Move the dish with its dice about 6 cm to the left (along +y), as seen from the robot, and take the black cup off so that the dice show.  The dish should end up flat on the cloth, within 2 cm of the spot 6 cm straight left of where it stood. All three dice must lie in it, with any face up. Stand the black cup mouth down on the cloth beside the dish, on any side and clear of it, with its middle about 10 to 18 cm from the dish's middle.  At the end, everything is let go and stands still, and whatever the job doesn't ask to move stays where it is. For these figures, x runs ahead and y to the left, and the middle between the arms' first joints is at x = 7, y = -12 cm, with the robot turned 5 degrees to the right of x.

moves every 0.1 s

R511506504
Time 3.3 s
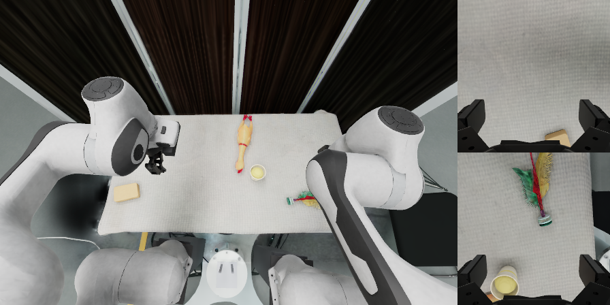C566 R573651292501600499488499401085e559565175 L447648309502600501492501400085e435565190

R521512509
R541524517
R558535523
R570545527
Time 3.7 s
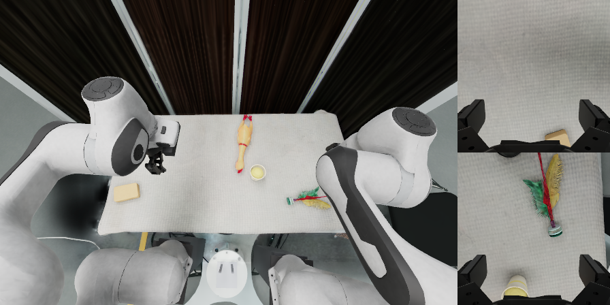C566 R583655296501600502487502401085e560563181 L447648309502600501492501400085e435565190

R575550529497499500500
R576551532497498500500
R576549534497498500500
R573549534496498499500
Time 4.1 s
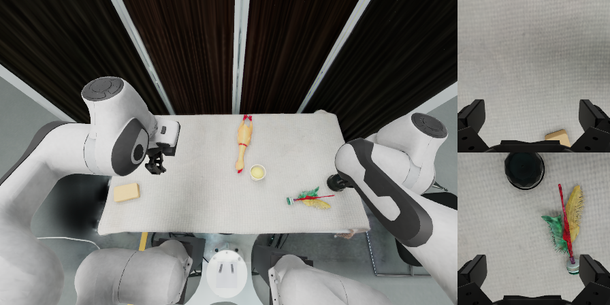C566 R604668304499600503487503401085e565558200 L447648309502600501492501400085e435565190

R571550533496498499500
R559549529496498499500
R549548525497498500500
R531541519
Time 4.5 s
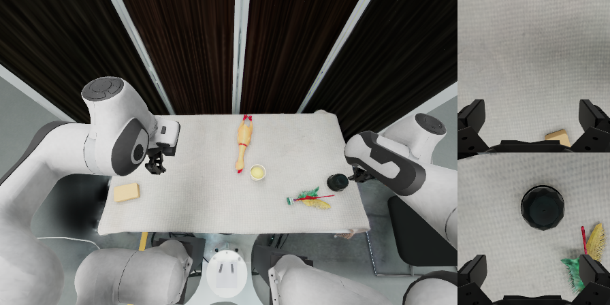C566 R622681311501600501487501401085e572557220 L447648309502600501492501400085e435565190

R519534513
R509522509
R504512505
R502505504
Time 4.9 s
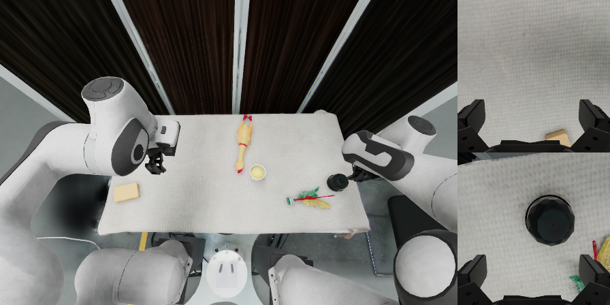C566 R625687313501600499488499401085e574559229 L447648309502600501492501400085e435565190

R502502503
R501502503
R501502502
R501503501
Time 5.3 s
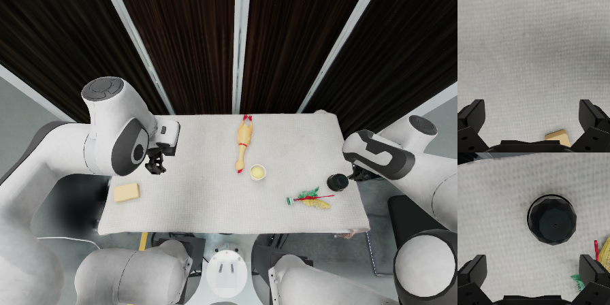C566 R625687313500600500488500401085e574559229 L447648309502600501492501400085e435565190

R502503501
R502503501
R502503501
R501502501
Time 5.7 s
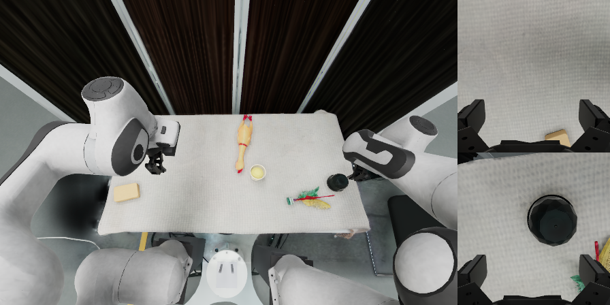C566 R625688313500600500489500401085e574559229 L447648309502600501492501400085e435565190

hold
hold
hold
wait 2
R504504490501499500500
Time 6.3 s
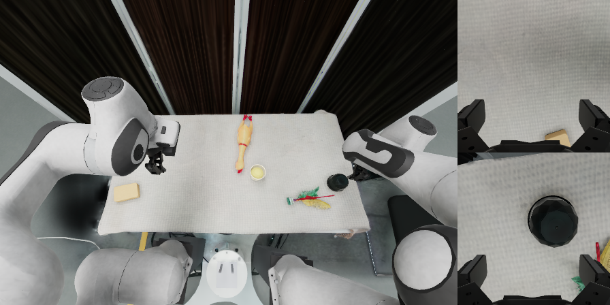C566 R625688313500600500489500401085e575559230 L447648309502600501492501400085e435565190

R508509481501498500500
R511517474500496500500
R510523470500496500500
R505528476500495500500
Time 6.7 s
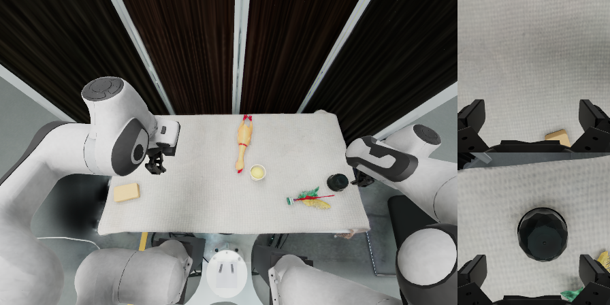C566 R630692308500600500492500400085e576559230 L447648309502600501492501400085e435565190

R501530484500495500500
R497531492500495500500
R496532496500495500500
R497532498500495500500
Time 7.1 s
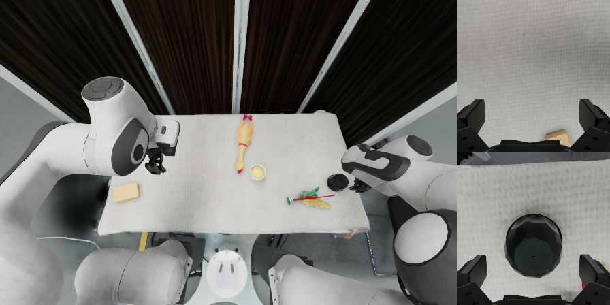C566 R630700305500600501497501400085e577561235 L447648309502600501492501400085e435565190

R496532499499495500500
R495523499499496500500
R495521499499497500500
R496518500500497500500
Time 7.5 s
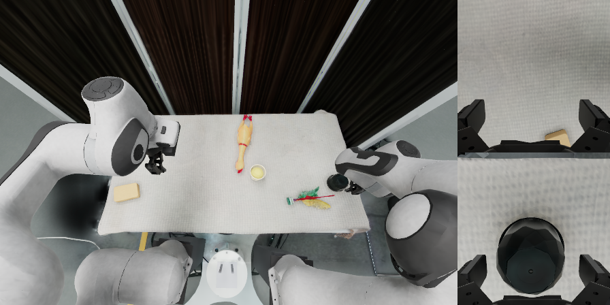C566 R630708305500600500501500400085e579563241 L447648309502600501492501400085e435565190

R496516501501497500500
R497512500
R497511500500498501500
R497510500
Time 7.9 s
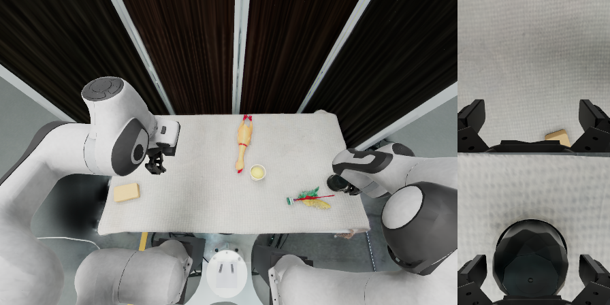C566 R630712304500600500503500400085e580565244 L447648309502600501492501400085e435565190

R497510501500498500500
R497511502500497500500
R497512502
R497511501
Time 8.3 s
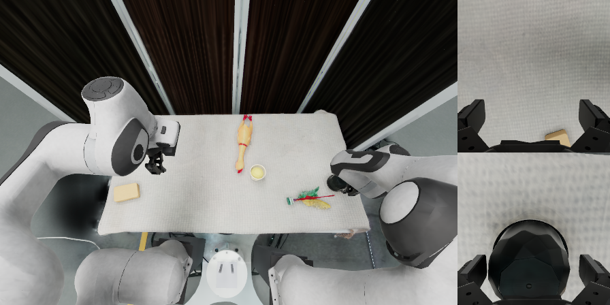C566 R630714304500600500505500400085e581566246 L447648309502600501492501400085e435565190

R498508502
R498504502
R498502503
R498501503
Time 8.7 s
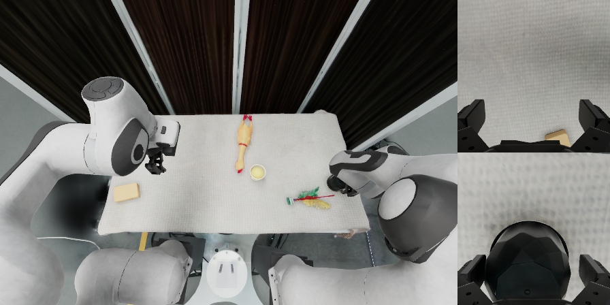C566 R630716304500600500505500400085e581567247 L447648309502600501492501400085e435565190

R498501503
R498501502
hold
hold
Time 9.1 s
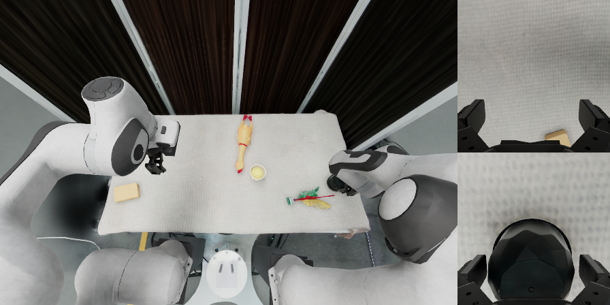C566 R629716305500600500506500400085e581567247 L447648309502600501492501400085e435565190

hold
hold
hold
R500500500500500500460
R500499500500500500460
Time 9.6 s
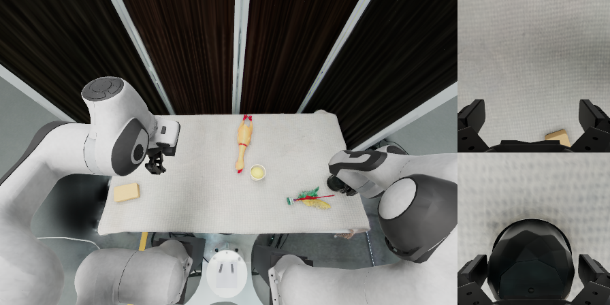C566 R629716305500600500506500400076e581567247 L447648309502600501492501400085e435565190

R500499500500500500460
R500500500500500500460
R500500499500500500460
R500500499500500500460
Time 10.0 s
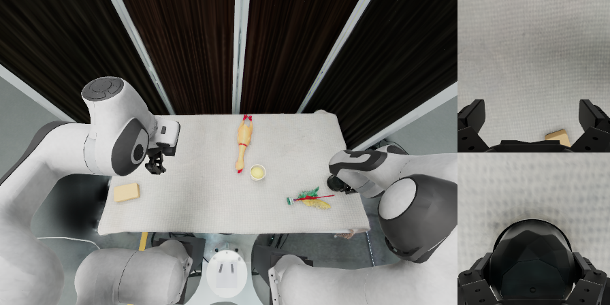C566 R629716305500600500506500400068e581567247 L447648309502600501492501400085e435565190

R500500499500500500460
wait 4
R495500499
R489499500
R481499500
R472498501
R464498500
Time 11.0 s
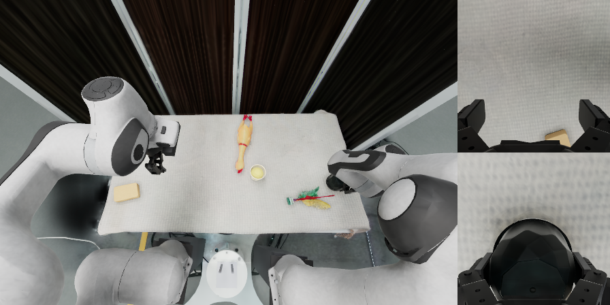C566 R628716306500600501507501400068e581566247 L447648309502600501492501400085e435565190

R458498499
R458498498
R460498496
R468498495
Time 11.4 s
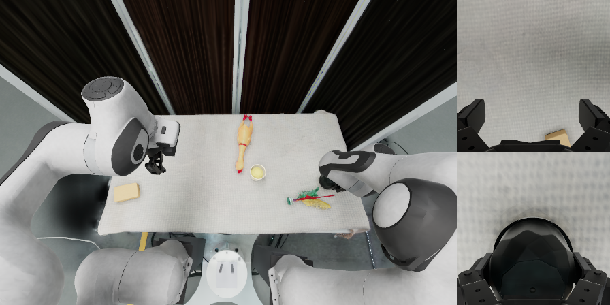C566 R619716307499600501507501400068e578566246 L447648309502600501492501400085e435565190

R474498493
R481496493
R486494493
R488487493
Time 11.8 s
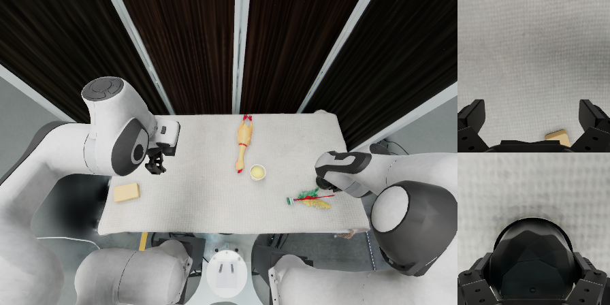C566 R616716307499600501507501400068e577565245 L447648309502600501492501400085e435565190

R489479494
R490470494
R490462494
R491467493
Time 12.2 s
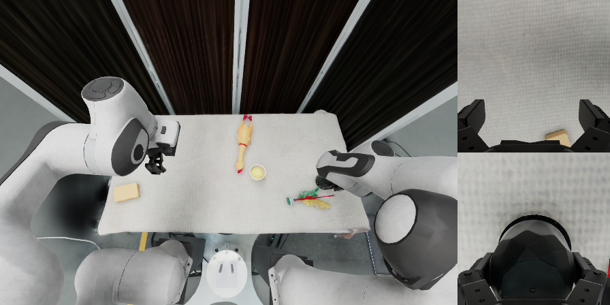C566 R615711308499600501507501400068e576563242 L447648309502600501492501400085e435565190

R492475492
R492484491
R492491491
R493494492
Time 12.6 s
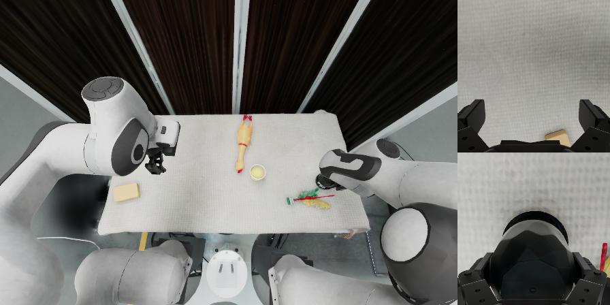C566 R615707307499600501507502400068e575561237 L447648309502600501492501400085e435565190

R493494493
R494494494
R495494496
R498495498
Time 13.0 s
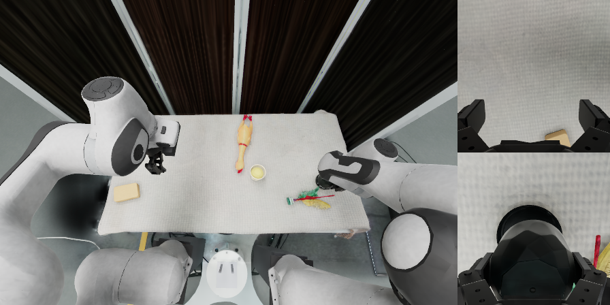C566 R613706306500600500506500400068e574561236 L447648309502600501492501400085e435565190

R500497499
hold
R501501500
R501502501
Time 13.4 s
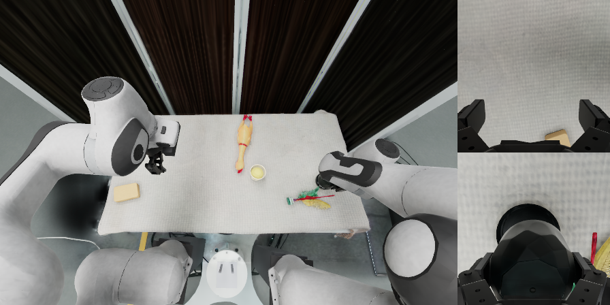C566 R613705305500600500505500400068e574560234 L447648309502600501492501400085e435565190

R501502501
R501502501
R501502501
R501502501
R501502501
R501502501
R501502501
R501502501
R501502501
R501502501
R501502501
R501501502
R501500502
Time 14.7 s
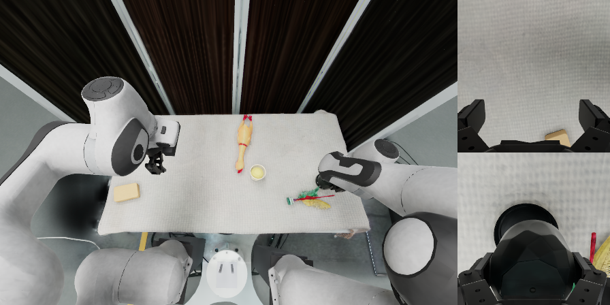C566 R613706305500600500505500400068e574560235 L447648309502600501492501400085e435565190

R501500503
R501500503
R506499516
R510499530
R509500528
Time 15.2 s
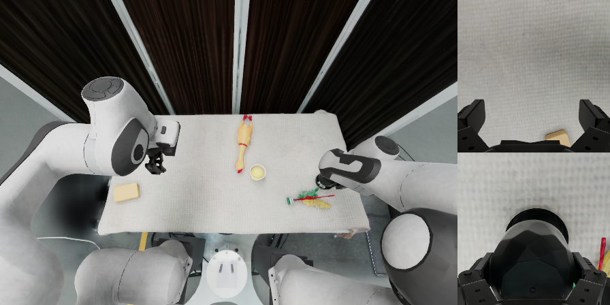C566 R615705309501600501506501400068e574561237 L447648309502600501492501400085e435565190

R511501534
R511502537
R511502540
R512503544
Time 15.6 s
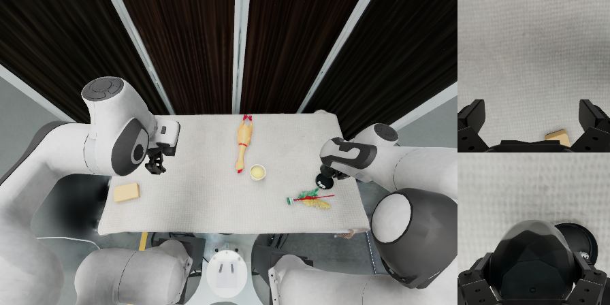C566 R618705318502600500507500400068e575564243 L447648309502600501492501400085e435565190

R513505546
R512506541
R510513534500501503490
R508518526500501503490
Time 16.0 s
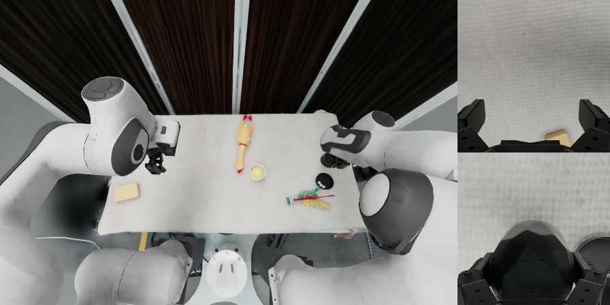C566 R622707332502600500507500400068e577569253 L447648309502600501492501400085e435565190

R506520519500501503490
R505517514500501503490
R504514510
R503511507502500503490
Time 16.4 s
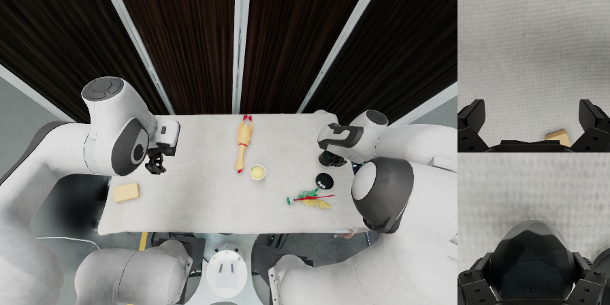C566 R623713335502600498506498400068e579574259 L447648309502600501492501400085e435565190

R502508504502500503490
R501507503502500502490
R501506503503499502490
R501507503503499502490
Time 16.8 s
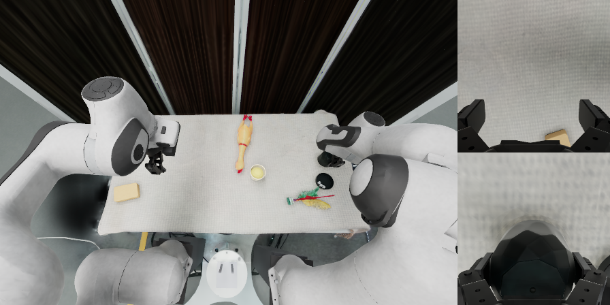C566 R623716335502600498505498400068e579575261 L447648309502600501492501400085e435565190

R501506503503499502490
R501504503502499502490
R502501503502499502490
R502500503502499502490
R502500502502499502490
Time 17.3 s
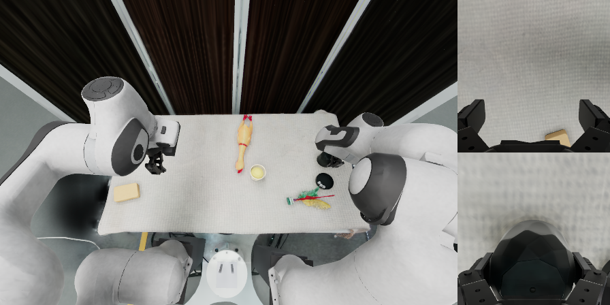C566 R623718336502600498505498400068e580576262 L447648309502600501492501400085e435565190

R502500502502499502490
R502500502
R501500502
hold
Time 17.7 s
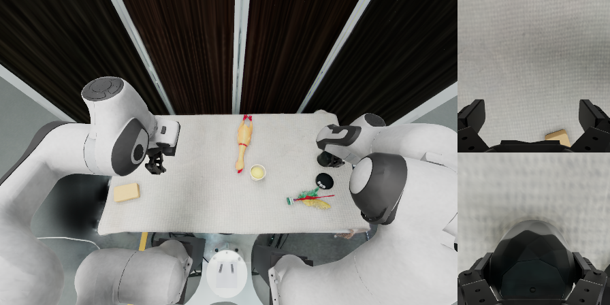C566 R623718336500600500506500400068e580576262 L447648309502600501492501400085e435565190

hold
hold
R499499500500500500517
R499499500500500500517
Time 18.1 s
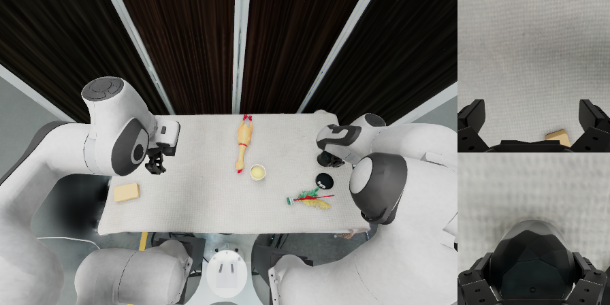C566 R623718336500600500506500400068e580576262 L447648309502600501492501400085e435565190

R500498499500500500517
R500497499500500500512
R500485499
R500473499
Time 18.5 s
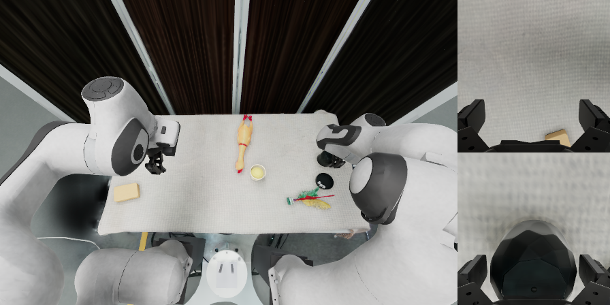C566 R623717337500600500506500400084e580576262 L447648309502600501492501400085e435565190

R500452498
R499433495
R497421487
R496416478
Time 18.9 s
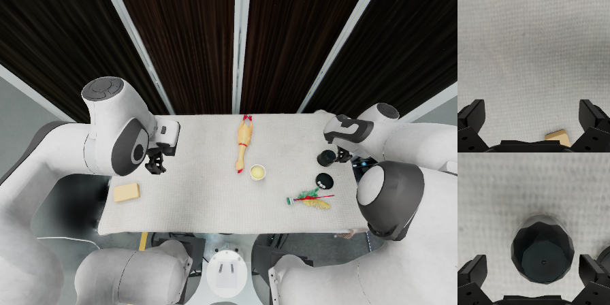C566 R624702339499600502507502400084e578570254 L447648309502600501492501400085e435565190

R491425463
R486437450498502499500
R483455445498503499500
R481467444497503498500
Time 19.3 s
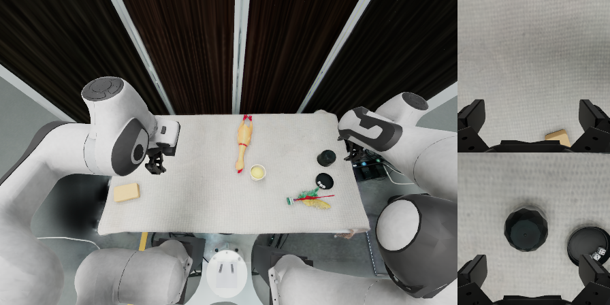C566 R623684331498600503508503400084e575562240 L447648309502600501492501400085e435565190

R485480456497503498500
R488489469497502498500
R492495479498502498500
R495498484497502498500
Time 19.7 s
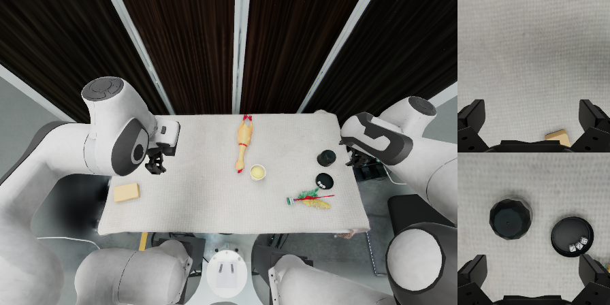C566 R620680325498600503508503400084e573559232 L447648309502600501492501400085e435565190

R496499486497502498500
R497498487497502498500
R496498489498502498500
R496496492
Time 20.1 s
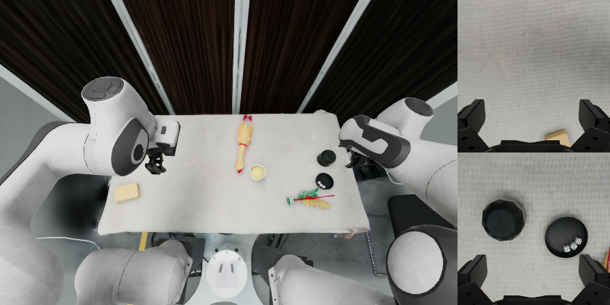C566 R620681323500600500507500400084e573559231 L447648309502600501492501400085e435565190

R497496495
R499497497
hold
hold
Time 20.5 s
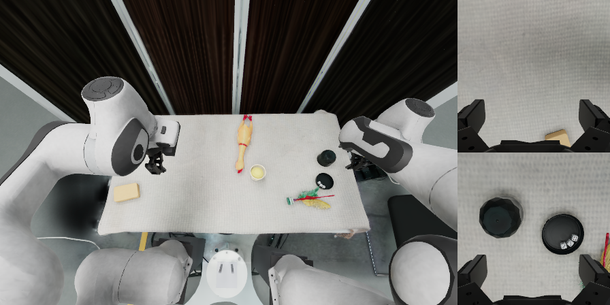C566 R619680321500600501506501400084e572559228 L447648309502600501492501400085e435565190

R501502501
R501502502
R501502502
R501502502
R501502502
R501502502
R501502502
R501502502
R501502502
R501502502
R501501502
R501500502
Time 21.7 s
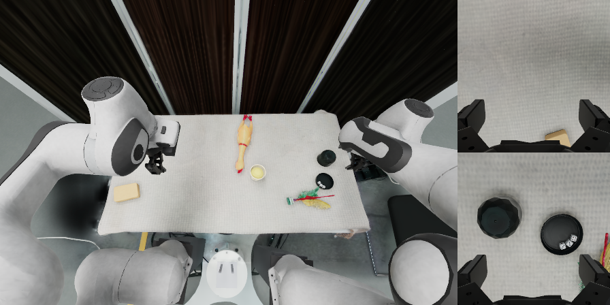C566 R619680321500600500506500400084e573559229 L447648309502600501492501400085e435565190

R501499503
R501499503
R501499502
hold
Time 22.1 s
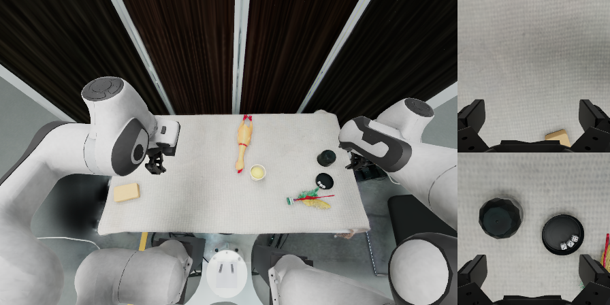C566 R619680322500600500506500400084e573559229 L447648309502600501492501400085e435565190

hold
hold
hold
hold
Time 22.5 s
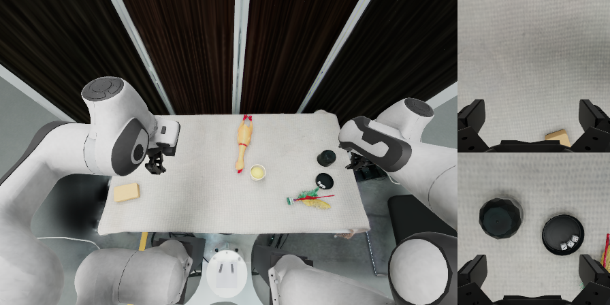C566 R619680322500600500506500400084e573559229 L447648309502600501492501400085e435565190

hold
hold
hold
hold
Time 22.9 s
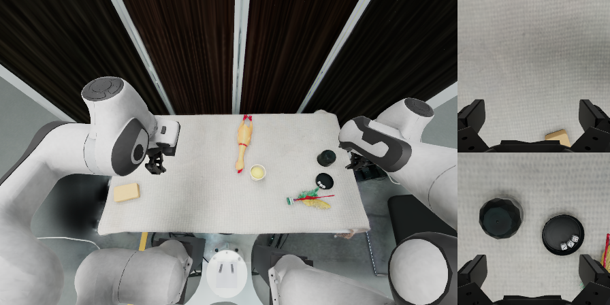C566 R619680322500600500506500400084e573559229 L447648309502600501492501400085e435565190

hold
hold
hold
hold
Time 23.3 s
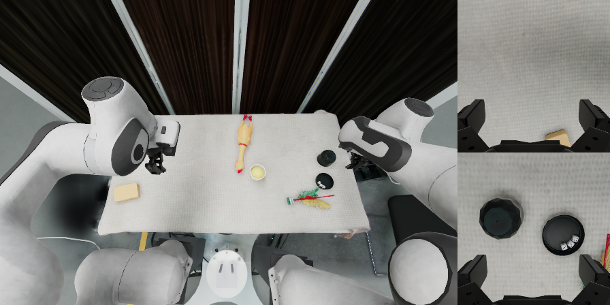C566 R619680322500600500506500400084e573559229 L447648309502600501492501400085e435565190

done
